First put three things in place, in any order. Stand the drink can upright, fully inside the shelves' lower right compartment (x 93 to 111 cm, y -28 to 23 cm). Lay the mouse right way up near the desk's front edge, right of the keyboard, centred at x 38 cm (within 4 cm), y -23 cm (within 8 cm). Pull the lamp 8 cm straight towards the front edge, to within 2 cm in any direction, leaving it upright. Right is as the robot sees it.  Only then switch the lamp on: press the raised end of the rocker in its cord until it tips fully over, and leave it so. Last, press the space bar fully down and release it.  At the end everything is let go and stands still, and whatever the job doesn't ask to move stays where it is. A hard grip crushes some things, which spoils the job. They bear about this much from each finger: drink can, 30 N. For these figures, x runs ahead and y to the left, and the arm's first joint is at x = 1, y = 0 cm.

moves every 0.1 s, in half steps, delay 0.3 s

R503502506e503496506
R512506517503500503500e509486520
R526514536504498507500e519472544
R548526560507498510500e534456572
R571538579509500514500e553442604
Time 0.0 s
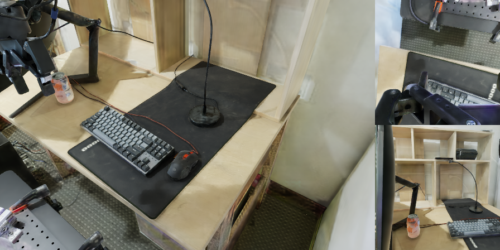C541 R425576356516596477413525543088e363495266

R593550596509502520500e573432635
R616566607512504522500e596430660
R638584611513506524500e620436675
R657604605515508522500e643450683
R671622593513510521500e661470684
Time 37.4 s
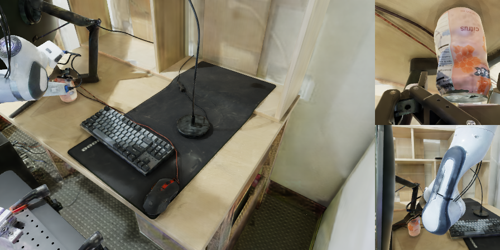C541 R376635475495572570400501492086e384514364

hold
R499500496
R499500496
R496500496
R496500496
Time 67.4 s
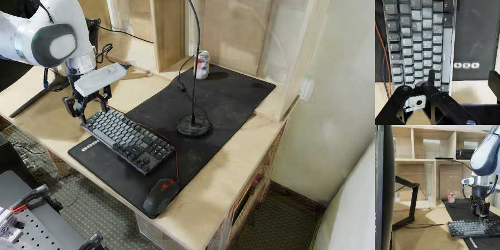C541 R429625401500600501436500424080e397485318

R487478487
R489478489
R490478493
R493482496
R494488497
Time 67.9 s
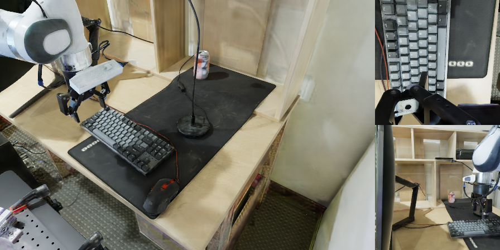C541 R428623399499600500436500424088e395484313

R497496497
hold
R501506499
R503506500
R503504503
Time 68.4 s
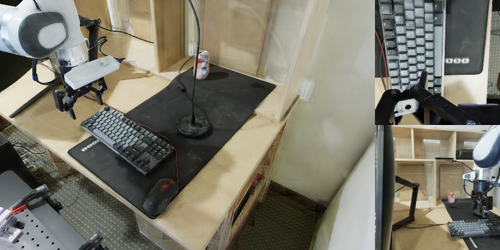C541 R427620399499600500435499424088e394483311

R504504504
R504504504
R504504504
R503504506
R503504506
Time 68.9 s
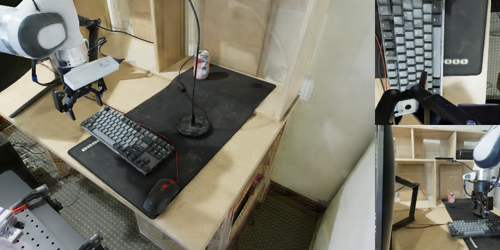C541 R427621398499600499435499424088e394483311

R503504506
R503502506
R503500506
R504500507
R504498507
R503500506
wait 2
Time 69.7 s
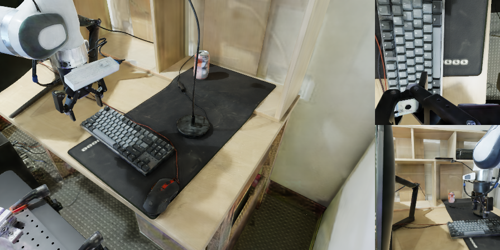C541 R427621399500600499435499424088e394483311

hold
hold
hold
hold
hold
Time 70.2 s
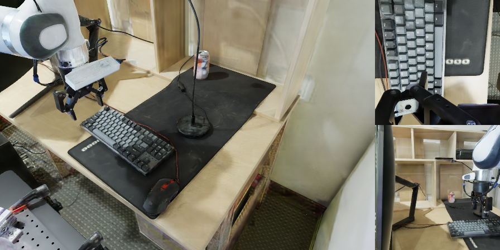C541 R427621399500600500435499424088e394484312

done
